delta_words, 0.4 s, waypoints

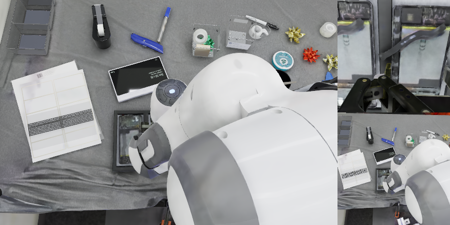R 43 872 246, 0 100 0, -100 0 -2, 76. Camera 899, 6 93 35, 100 -7 0

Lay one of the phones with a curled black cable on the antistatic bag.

R left 2 up 1 near 2 ccw 1 close 40
